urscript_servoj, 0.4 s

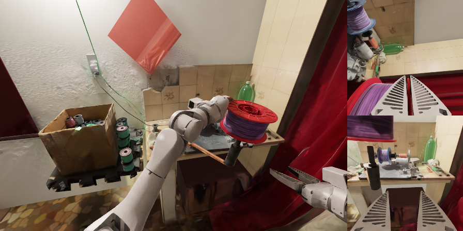R joints -110 -8 43 -134 20 -30 38, 297 -421 143, 93 15 -35, 16 -99 -1, 76. L joints 51 -4 33 -110 -96 8 40, 483 -230 381, 73 -68 -6, -3 -12 99, 9. Base. Camera -118 27 613, 89 0 -45, 0 -100 0
servoj([-1.9219, -0.1382, 0.7580, -2.3308, 0.3508, -0.5321, 0.6626]) # right
rq_move(94) # right
servoj([0.8980, -0.0767, 0.5779, -1.9142, -1.6790, 0.1419, 0.7030]) # left
rq_move(237) # left
set_base([0.000, 0.000, 0.0000])

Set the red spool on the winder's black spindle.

rq_move(92) # right
servoj([0.9127, -0.0743, 0.5807, -1.9115, -1.6814, 0.1446, 0.6804]) # left
rq_move(255) # left
set_base([0.000, 0.000, 0.0001])
